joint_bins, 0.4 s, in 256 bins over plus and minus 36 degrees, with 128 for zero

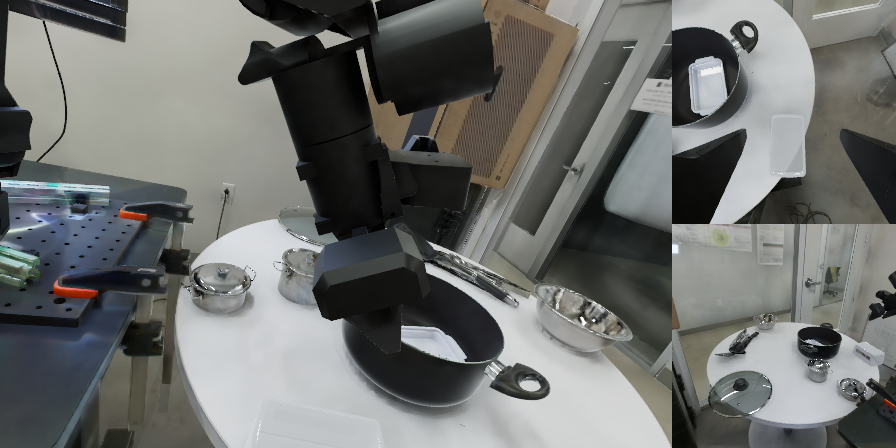R joints -38 99 68 -29 -8 -13, 349 -242 234, 49 -20 -85, -39 -92 0, 86. Camera 172 -444 391, 46 81 -36, 88 -38 27

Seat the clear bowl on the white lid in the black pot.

129 165 87 208 130 129 255
